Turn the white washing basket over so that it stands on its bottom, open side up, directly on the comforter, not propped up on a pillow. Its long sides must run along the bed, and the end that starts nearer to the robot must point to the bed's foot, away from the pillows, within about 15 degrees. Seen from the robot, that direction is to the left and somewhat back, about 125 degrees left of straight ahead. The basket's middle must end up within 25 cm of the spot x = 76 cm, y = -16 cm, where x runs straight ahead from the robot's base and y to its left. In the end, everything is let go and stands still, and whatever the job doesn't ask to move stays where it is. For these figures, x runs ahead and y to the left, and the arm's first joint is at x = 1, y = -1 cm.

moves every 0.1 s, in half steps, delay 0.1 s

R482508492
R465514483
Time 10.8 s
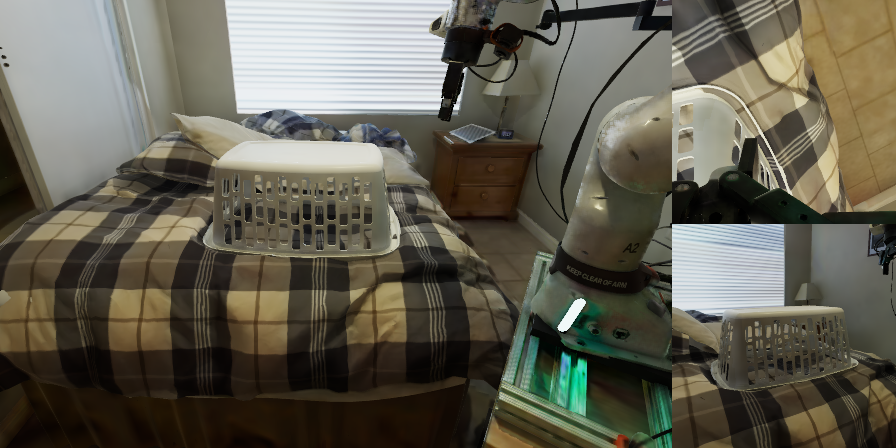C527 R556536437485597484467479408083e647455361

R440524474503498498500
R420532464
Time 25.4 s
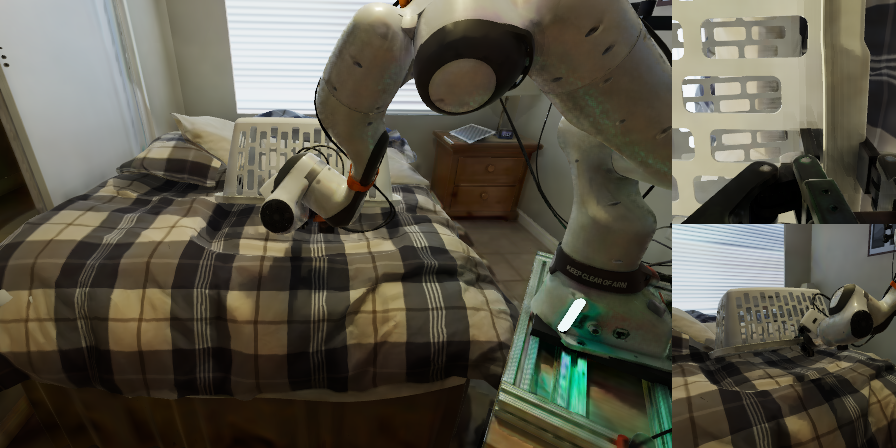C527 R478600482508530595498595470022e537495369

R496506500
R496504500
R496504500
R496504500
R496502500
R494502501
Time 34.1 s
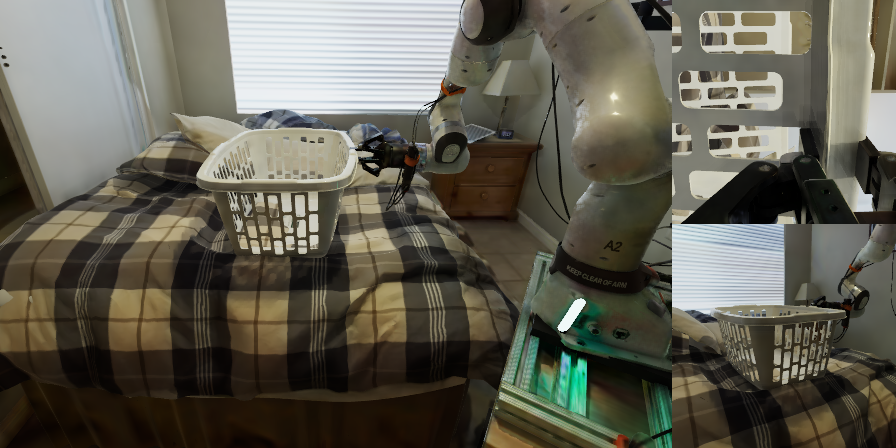C527 R509572509400497499503400499022e583481436

R499502489
R502502492
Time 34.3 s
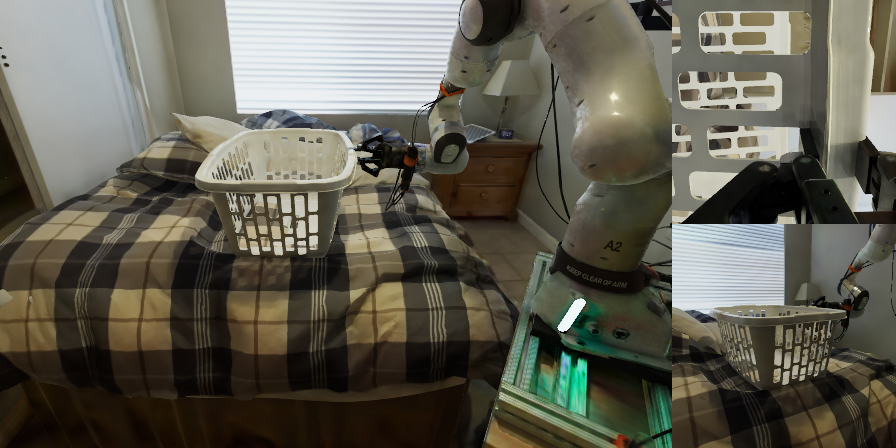C527 R509572509400496498504400499022e582481436

R503502494
R503504494
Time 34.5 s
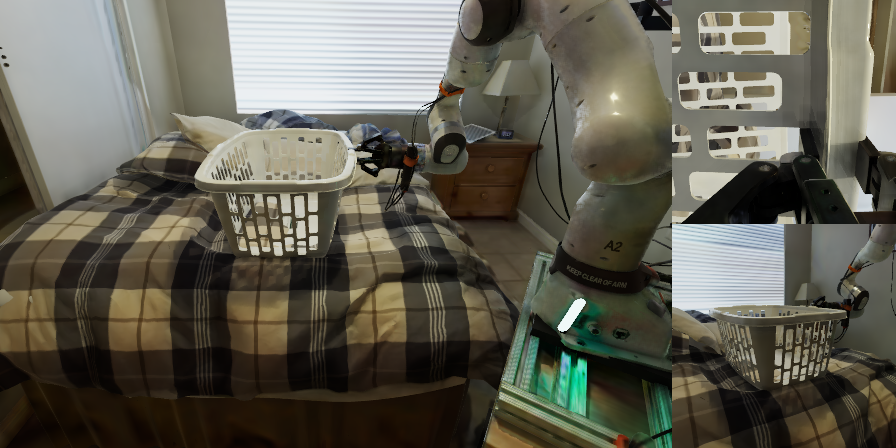C527 R508572508400496498504400500022e582481436

R503502494
R503502494
R504504495
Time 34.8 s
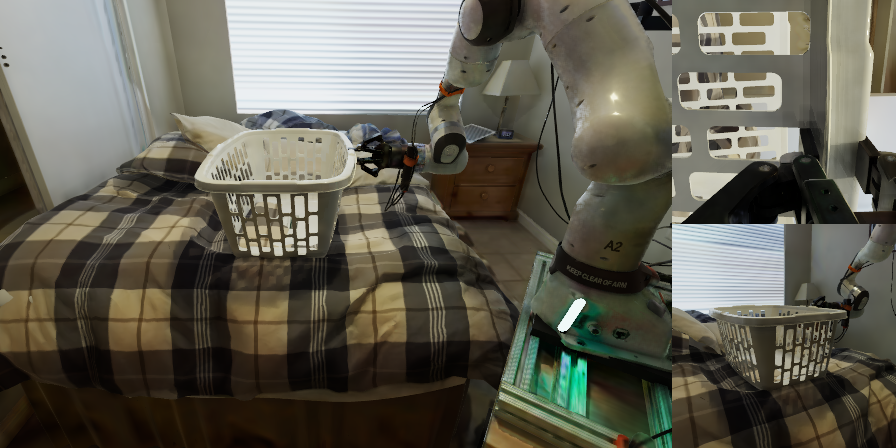C527 R508572508400496498504400500022e582481436

R504502495
R503502498
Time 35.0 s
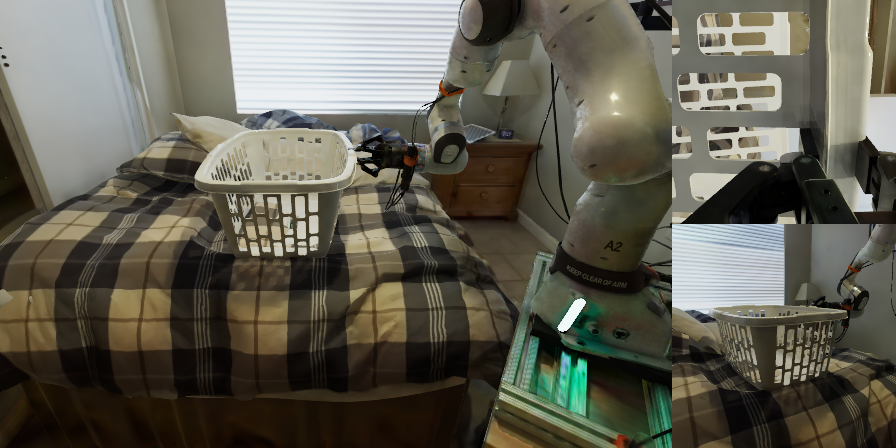C527 R508572508400496497504400501022e582481436

R503502498
R504504500
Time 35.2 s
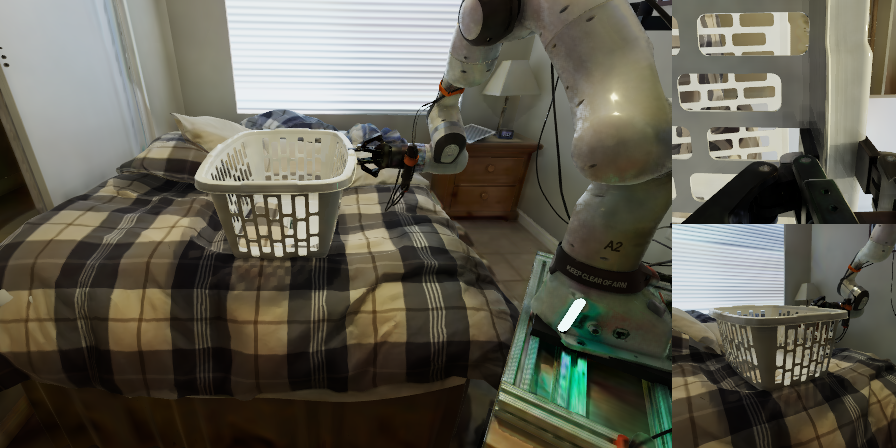C527 R508572508400496497504400501022e582481436

R504504500
R504504500
R504504500
R503502501
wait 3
R503502501502500499516
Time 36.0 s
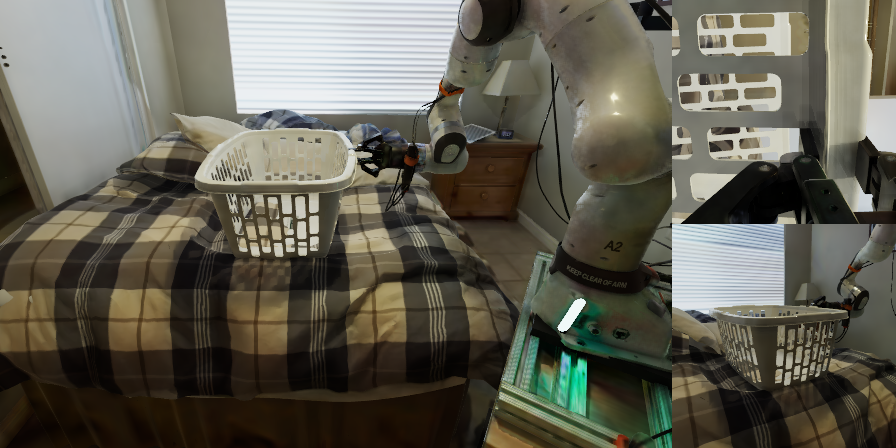C527 R509572508400497497503400501022e582481435

R503502501502500499516
R503502501502502499516
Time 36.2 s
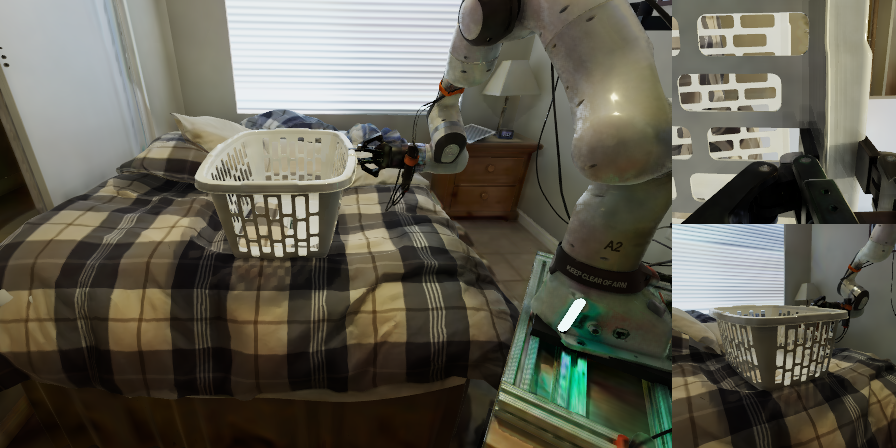C527 R509572507400497496503400501026e582481435

R498500505503502501508
R494492510
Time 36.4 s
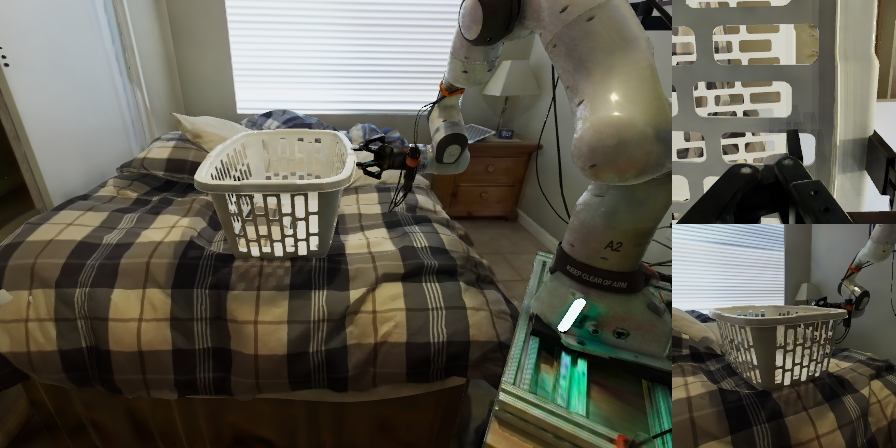C527 R510573506400498496502400502038e582481435

R492490511
R492490511
R492490511
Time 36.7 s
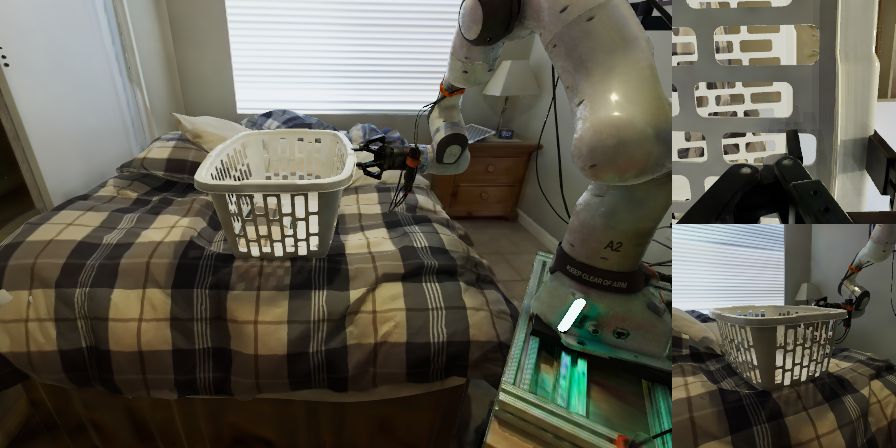C527 R510573506400498496502400501038e582481435

R492492511
R494492510
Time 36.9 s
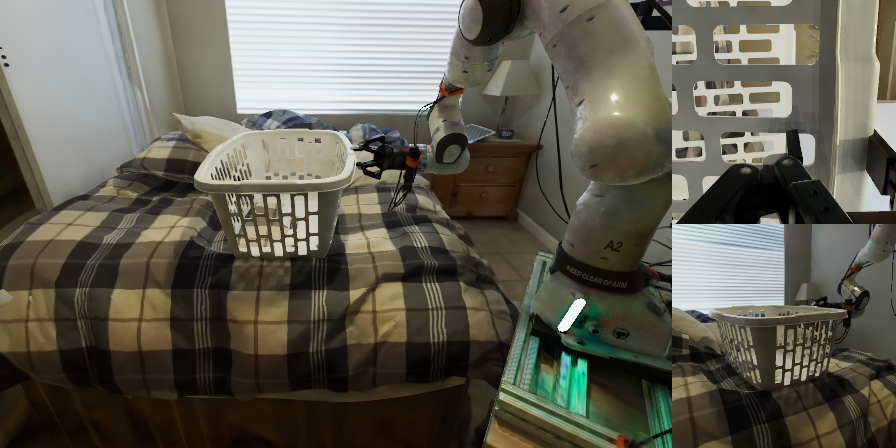C527 R509573506400498496502400500038e582481435

R498496508
R503498505498502501521
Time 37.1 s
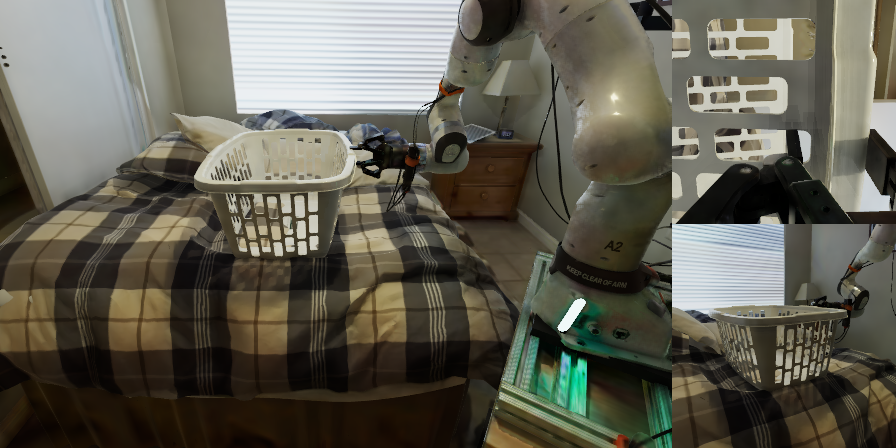C527 R509572507400497496503400500038e582481435

R508500502498502501521
R526502501498502501526
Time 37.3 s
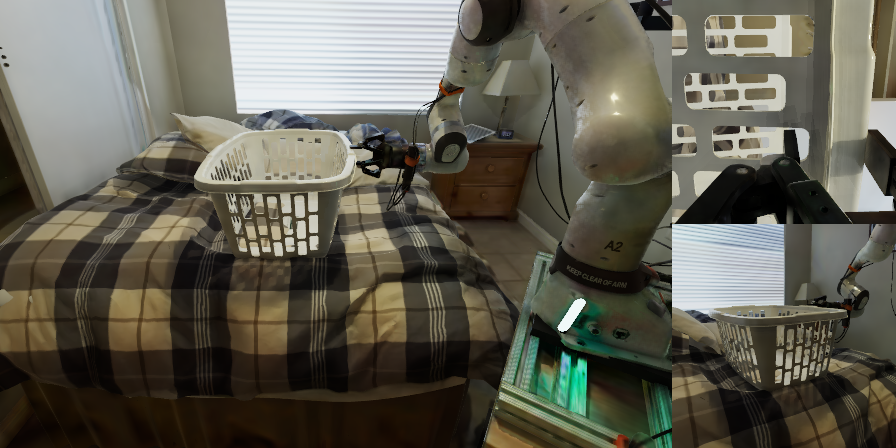C527 R509572508400497496503400500045e582481435

R545502502498502501517
R561502502498502501508
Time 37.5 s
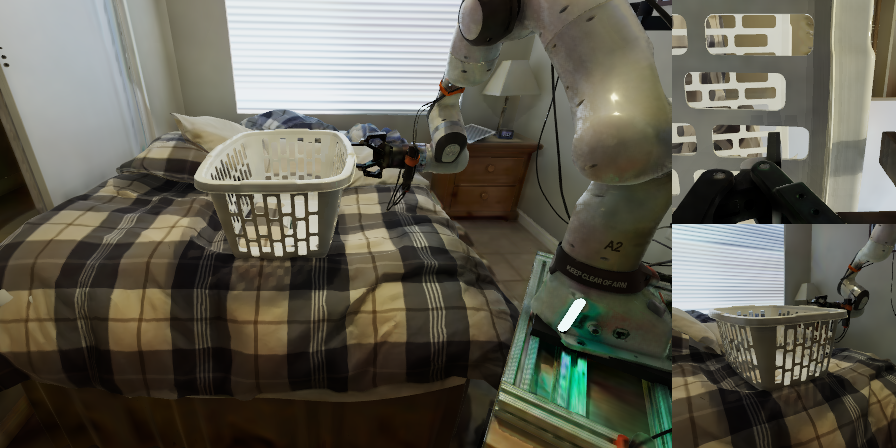C527 R510572508400497497503400500063e582481436

R570500498
R568498490
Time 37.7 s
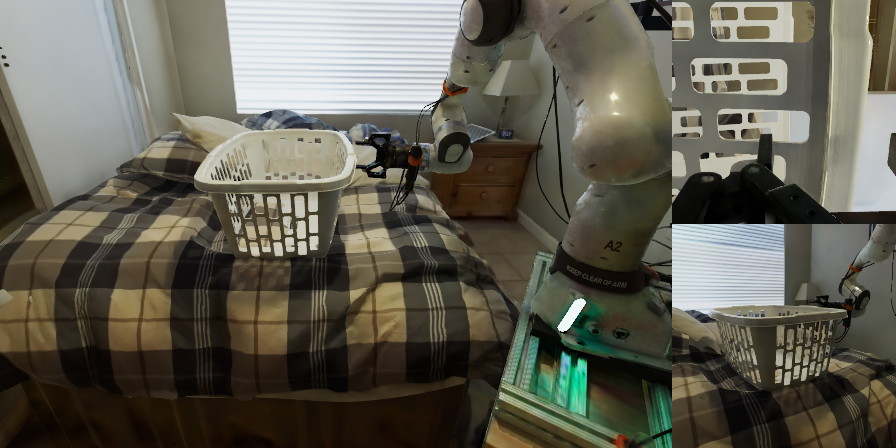C527 R513572510400498499502400500067e583481436

R558496481498494501500
R548496480498494501500
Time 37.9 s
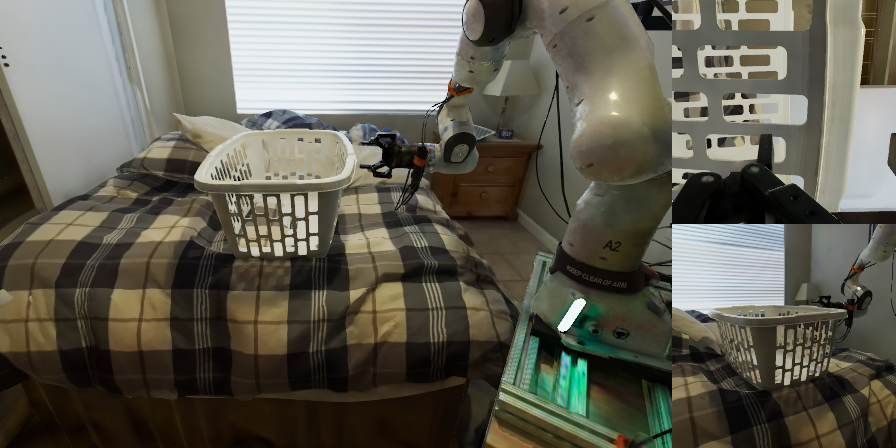C527 R517573511400498500502400500067e585481437

R540496477499492503500
R535494476499492503500
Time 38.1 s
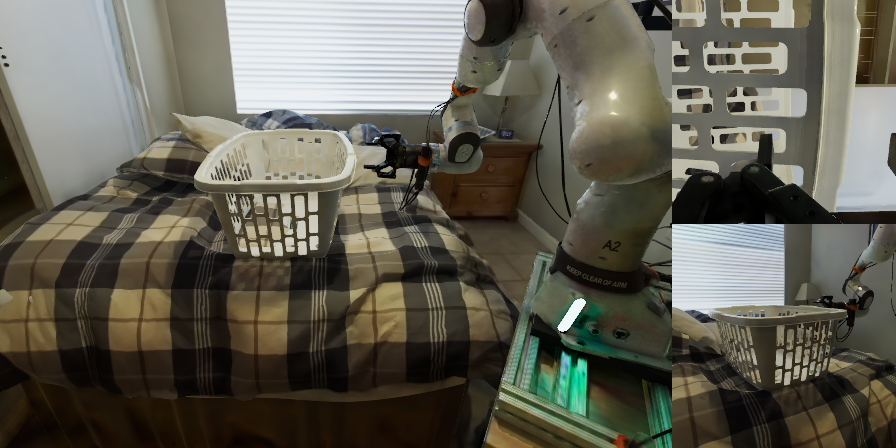C527 R520573511400498500502400500067e586481437

R533494477499492503500
R533496477499494503500
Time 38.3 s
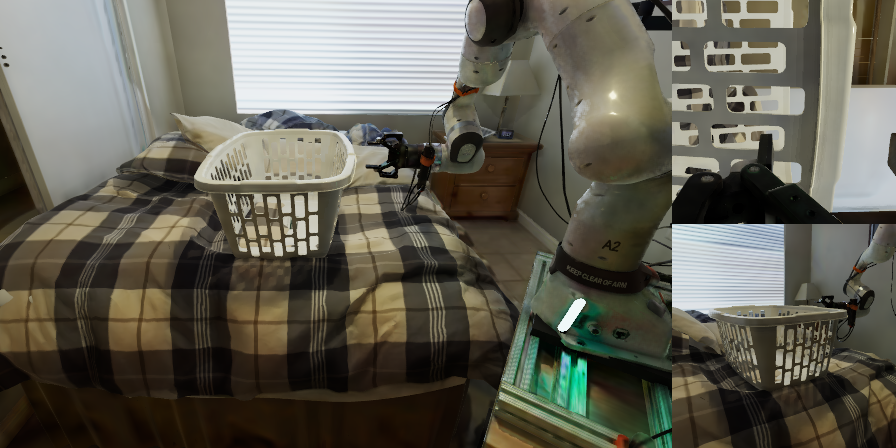C527 R522573511400498500502400500067e586481437

R536496478499494503500
R531496478499494503500
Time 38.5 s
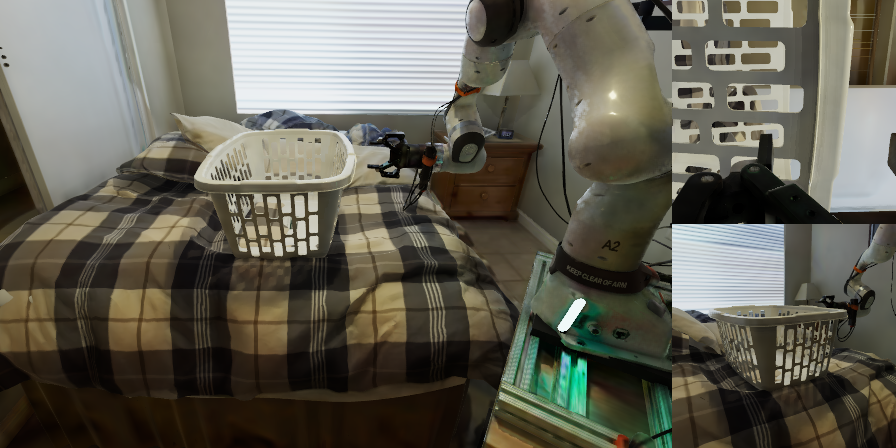C527 R523572511400498500502400499067e587481437

R526496476498494501500
R520496478498494501500
